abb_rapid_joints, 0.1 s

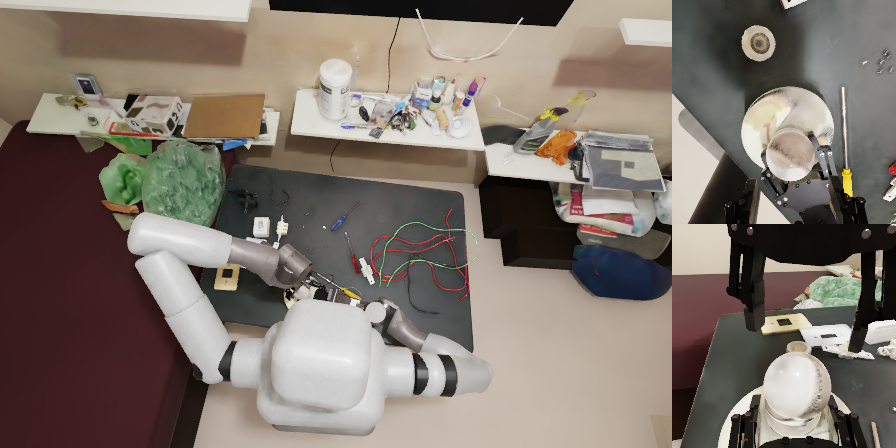R joints -1 43 -58 -111 15 -6 15, 218 88 73, 22 95 -22, 97 -23 0, 59. L joints -122 29 123 -131 132 -45 45, 224 98 156, 0 0 -100, 82 -57 0, 67. Camera 25 -13 1238, 36 1 -93, 6 -100 2
T_ROB_R: MoveAbsJ [-0.6,42.9,-58.5,-110.5,15.0,-6.1,15.4], vmax, fine, tool0;
T_ROB_R: g_MoveTo 58.9;
T_ROB_L: MoveAbsJ [-122.2,28.7,122.7,-131.5,131.8,-45.2,45.3], vmax, fine, tool0;
T_ROB_L: g_MoveTo 67.3;

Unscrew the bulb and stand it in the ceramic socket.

T_ROB_R: MoveAbsJ [-0.7,42.2,-58.9,-108.7,14.3,-7.3,15.3], vmax, fine, tool0;
T_ROB_R: g_MoveTo 17.4;
T_ROB_L: MoveAbsJ [-120.5,27.6,123.6,-131.2,132.1,-45.9,43.4], vmax, fine, tool0;
T_ROB_L: g_MoveTo 68.6;
